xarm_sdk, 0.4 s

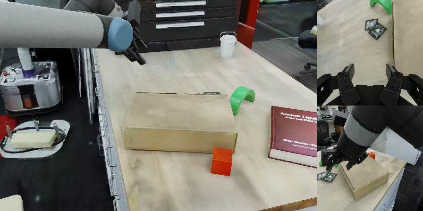R 668 475 213, 59 8 -80, -40 -84 -38, 60. Camera 336 -369 574, 36 77 -53, 91 -42 0
arm.set_servo_cartesian([667.8, 475.0, 212.9, -154.9, -27.4, -37.6])
arm.set_gripper_position(598)

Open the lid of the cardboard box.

arm.set_servo_cartesian([699.2, 470.9, 181.9, -170.8, -32.2, -24.6])
